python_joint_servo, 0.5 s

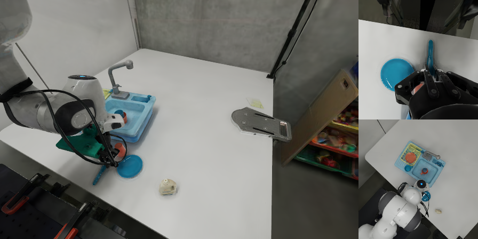R joints 4 40 -1 -141 -4 167 1, 362 21 17, -24 -3 -97, -14 99 0, 16. Camera 203 -357 563, 65 27 -71, 40 -92 1
arm.servo_j([0.070, 0.703, -0.017, -2.465, -0.076, 2.908, 0.016])
arm.gripper.move(0.016)

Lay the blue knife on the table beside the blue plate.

arm.servo_j([0.069, 0.700, -0.016, -2.466, -0.069, 2.902, 0.019])
arm.gripper.move(0.031)
